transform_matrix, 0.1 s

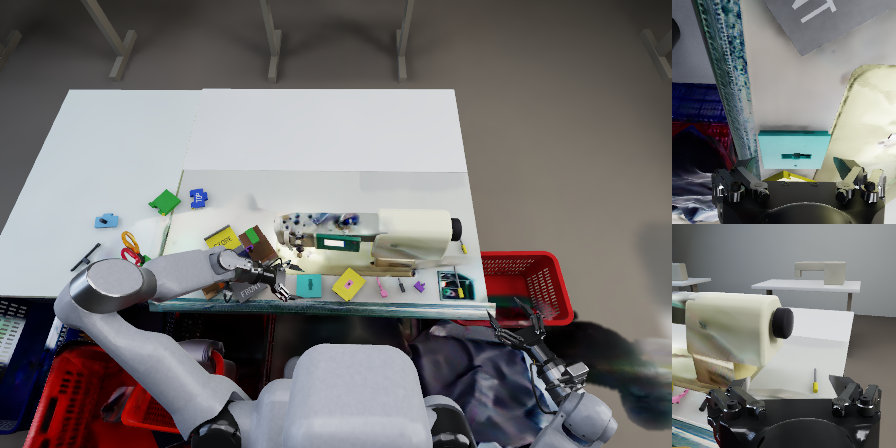R 294 -447 188, 89 36 -29, 37 -93 -1, 88. L 390 118 32, 3 -71 -70, 100 5 0, 87. Camera 59 -20 1171, 43 3 -90, 2 -100 -2
right matrix: 0.270 0.374 0.887 0.294 0.095 -0.927 0.362 -0.447 0.958 -0.014 -0.286 0.188; gripper: 0.088
left matrix: -0.035 0.999 0.030 0.390 0.704 0.046 -0.709 0.118 -0.710 -0.004 -0.705 0.032; gripper: 0.087

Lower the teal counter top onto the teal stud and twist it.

left matrix: -0.037 0.999 0.026 0.390 0.704 0.044 -0.709 0.104 -0.710 -0.008 -0.704 0.017
